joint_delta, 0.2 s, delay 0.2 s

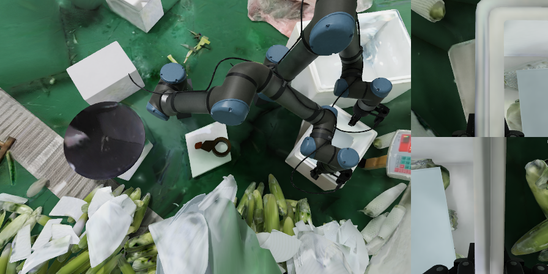R joints -33 -140 -65 -66 91 17, 528 339 256, 1 1 -100, 65 -76 0, 24. L joints -24 -102 -134 -25 85 24, 329 597 264, 17 12 -98, 65 -76 2, 24. Camera 620 -190 1453, -28 3 -96, 18 98 -2

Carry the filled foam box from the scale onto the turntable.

R492570393543501516476 L486555459487500512476
